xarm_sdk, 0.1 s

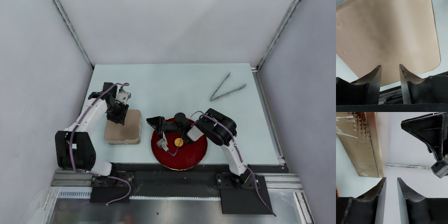R 282 135 90, 1 100 -9, -2 9 100, 18. L 270 282 113, 23 -13 -96, -34 -94 4, 30. Camera -169 6 959, 51 3 -86, 2 -100 -2
right.set_servo_cartesian([281.6, 135.1, 90.3, 95.4, 1.1, 179.3])
right.set_gripper_position(182)
left.set_servo_cartesian([269.9, 282.1, 113.3, 177.3, -15.0, -19.1])
left.set_gripper_position(296)

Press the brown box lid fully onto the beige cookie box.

right.set_servo_cartesian([276.1, 114.8, 106.6, 97.2, 0.6, 180.3])
right.set_gripper_position(179)
left.set_servo_cartesian([285.7, 281.3, 92.5, 180.2, -13.9, -14.3])
